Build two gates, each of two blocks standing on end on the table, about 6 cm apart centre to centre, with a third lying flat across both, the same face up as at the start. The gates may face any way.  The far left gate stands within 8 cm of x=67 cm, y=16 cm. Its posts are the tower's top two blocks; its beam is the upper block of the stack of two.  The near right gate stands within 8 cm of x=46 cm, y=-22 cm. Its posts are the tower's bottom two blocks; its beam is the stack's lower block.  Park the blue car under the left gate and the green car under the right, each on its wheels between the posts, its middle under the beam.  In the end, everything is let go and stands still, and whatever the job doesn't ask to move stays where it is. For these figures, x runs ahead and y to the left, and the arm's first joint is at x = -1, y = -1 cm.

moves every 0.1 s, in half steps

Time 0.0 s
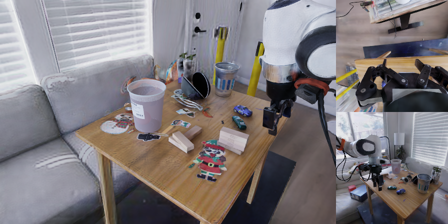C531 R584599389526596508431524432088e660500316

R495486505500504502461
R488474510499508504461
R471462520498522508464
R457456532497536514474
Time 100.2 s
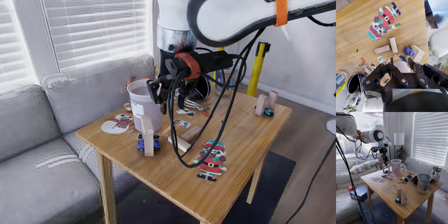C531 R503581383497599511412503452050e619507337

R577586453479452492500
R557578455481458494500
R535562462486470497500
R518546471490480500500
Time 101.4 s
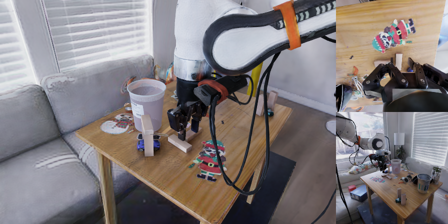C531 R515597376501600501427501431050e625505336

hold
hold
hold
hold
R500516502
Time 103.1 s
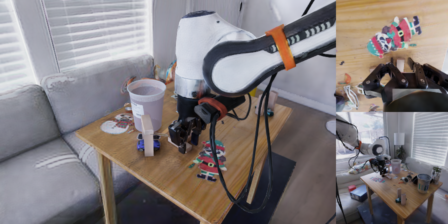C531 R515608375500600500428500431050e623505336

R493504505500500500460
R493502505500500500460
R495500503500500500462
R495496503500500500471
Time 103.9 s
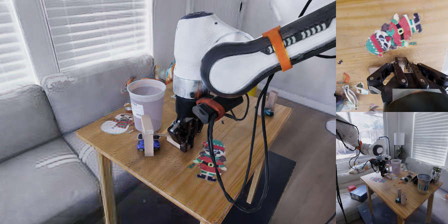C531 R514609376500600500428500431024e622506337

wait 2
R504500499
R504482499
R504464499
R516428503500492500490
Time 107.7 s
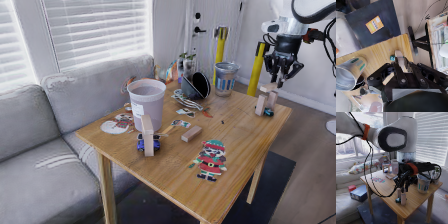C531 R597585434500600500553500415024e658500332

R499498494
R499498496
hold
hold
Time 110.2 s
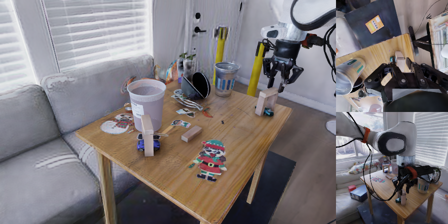C531 R597589434500600501553501415044e658500333

R498496498498500500508
R499498496
R501500494
R501500494
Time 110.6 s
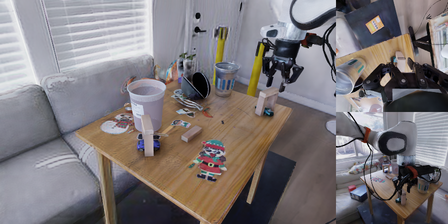C531 R597589435500600501553500415048e657500333

R499500494
R499500496
hold
hold
R496478497
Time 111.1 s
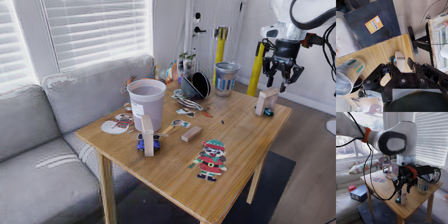C531 R597589434500600500553500415048e657500333

R498458498
R503422495500498502540
R508396491502498502540
R521396478502500502537
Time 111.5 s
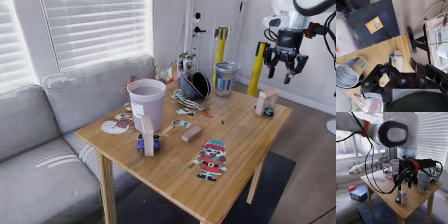C531 R597579434501600499553499415064e658500332

R533406468502500502528
R540432466502500500519
R541454470502500500511
R532476482
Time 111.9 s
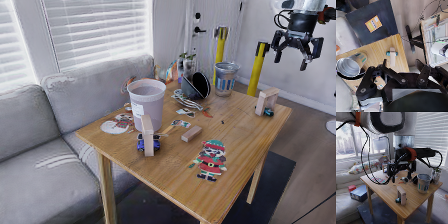C531 R601568429498600497553499415088e663500329

R526492491505500497500
R521500498505500495500
R518506500505500495500
R518506502506500493500
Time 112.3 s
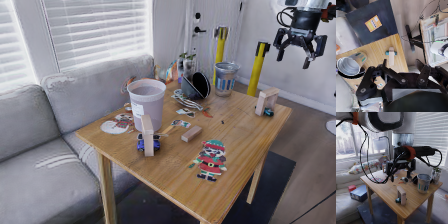C531 R601567429497600497553499415088e665500328

R516506501505500495500
R513506499505500495500
R509504498
R505502497
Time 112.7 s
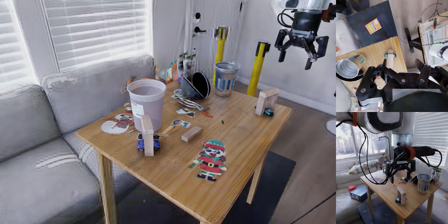C531 R604568429501600499554499416088e665500327

hold
hold
R497500504
R495500505
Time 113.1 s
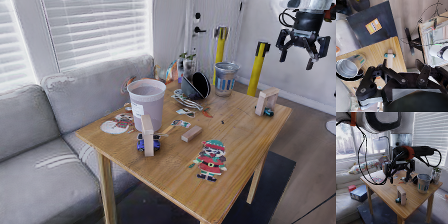C531 R604567428500600500554500416088e666500326

R495502503
R497502504
hold
hold
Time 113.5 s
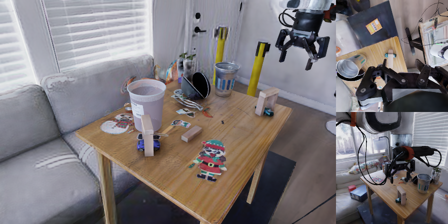C531 R604568429500600500554500416088e666500326

hold
hold
hold
hold
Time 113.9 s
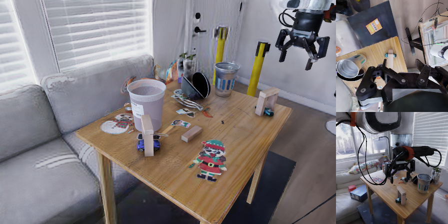C531 R604568429500600500553500415088e666500326

hold
hold
hold
hold
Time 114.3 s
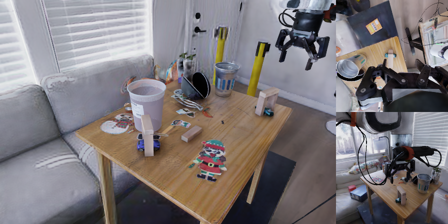C531 R604568429500600500553500415088e666500326

hold
hold
hold
hold
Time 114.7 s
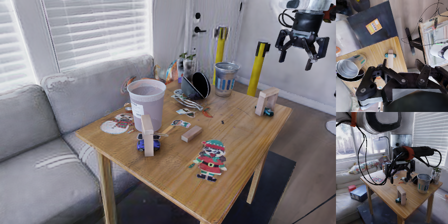C531 R604568429500600500553500415088e666500326

done
